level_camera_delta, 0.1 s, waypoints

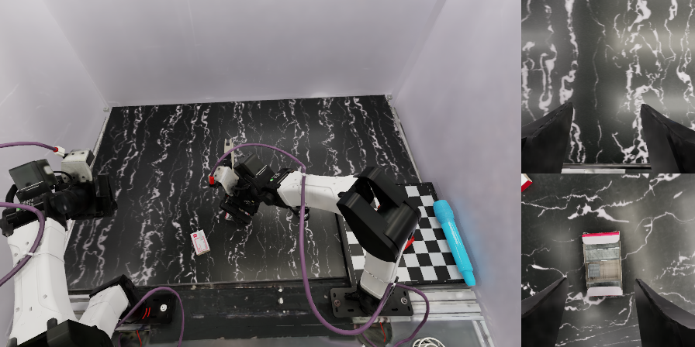R -83 780 386, -63 76 17, 28 2 96, 58. L -419 658 342, -3 75 66, 100 -1 5, 62. Camera 835, -2 84 55, 100 2 0

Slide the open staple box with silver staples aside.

R497487499503491506500 L501501500500500501501
